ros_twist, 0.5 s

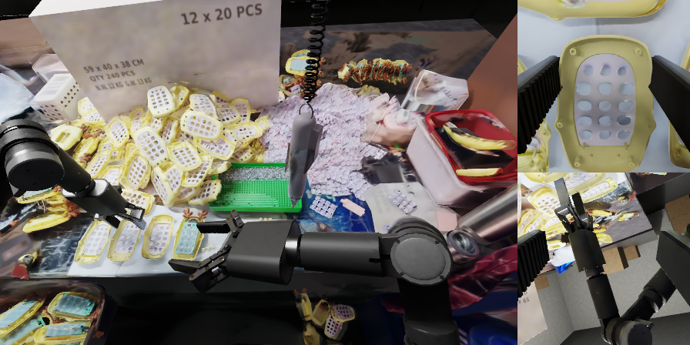R 391 110 193, 15 89 -42, -91 30 30, 72. L 498 337 13, 1 0 -100, 0 -100 0, 59. Camera 262 -34 597, 57 5 -82, 4 -100 -4

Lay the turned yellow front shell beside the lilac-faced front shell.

right_twist: {linear: {x: 0.000, y: 0.000, z: 0.000}, angular: {x: 0.00, y: 0.00, z: 0.00}}
right_gripper: {position: 0.074}
left_twist: {linear: {x: 0.001, y: 0.000, z: 0.000}, angular: {x: 0.00, y: -0.01, z: -0.01}}
left_gripper: {position: 0.075}
